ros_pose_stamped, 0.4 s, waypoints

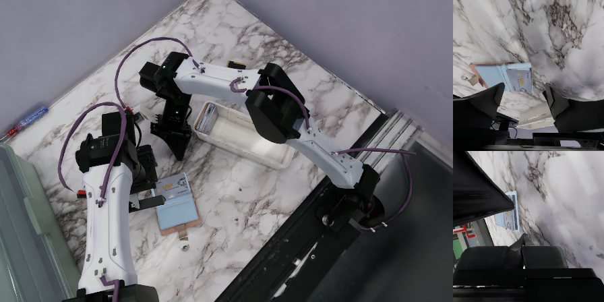R 401 -69 27, -27 73 -63, 64 -35 -69, 0. L 380 23 53, 3 9 -100, 87 -49 -2, 87. Camera 149 3 752, 21 -22 -95, -72 -69 0
right_pose: {position: {x: 0.4012, y: -0.0691, z: 0.0271}, orientation: {x: -0.822, y: -0.370, z: -0.032, w: 0.431}}
right_gripper: {position: 0.0000}
left_pose: {position: {x: 0.3798, y: 0.0235, z: 0.0528}, orientation: {x: -0.862, y: -0.504, z: -0.035, w: 0.030}}
left_gripper: {position: 0.0866}

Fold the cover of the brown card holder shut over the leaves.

right_pose: {position: {x: 0.4012, y: -0.0692, z: 0.0269}, orientation: {x: -0.822, y: -0.370, z: -0.032, w: 0.431}}
left_pose: {position: {x: 0.3762, y: 0.0276, z: 0.0438}, orientation: {x: -0.863, y: -0.504, z: -0.022, w: 0.043}}
left_gripper: {position: 0.0874}
